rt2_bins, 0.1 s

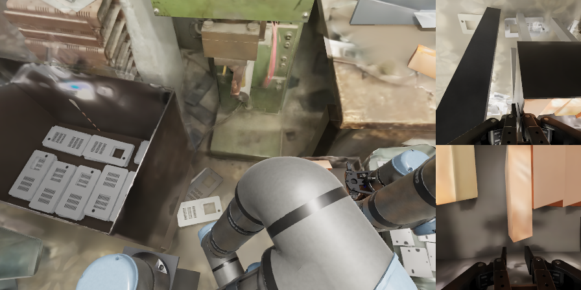R 376 -313 -134, 1 5 -100, 99 12 1, 30. L 95 -191 -98, 11 -64 -76, 99 17 0, 6. Camera 60 57 762, 45 14 -88, 18 -98 -7

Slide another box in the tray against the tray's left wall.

0 128 131 129 128 128 122 255 128 128 128 128 128 128 255
